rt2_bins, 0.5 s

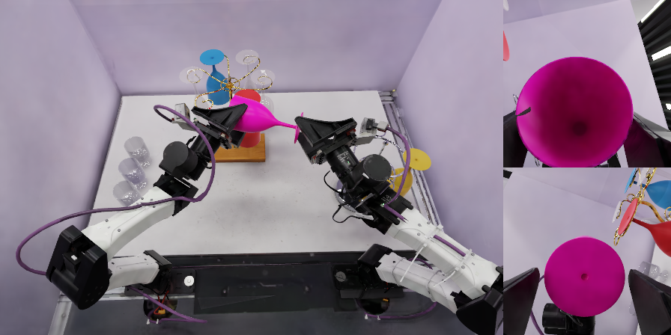R 252 -93 400, 87 45 22, 31 -14 -94, 90. L 301 44 397, 77 -55 32, -30 12 95, 80. Camera -204 25 954, 53 0 -84, -2 -100 -2

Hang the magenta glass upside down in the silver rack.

0 128 128 127 128 128 127 146 128 128 129 128 128 129 145
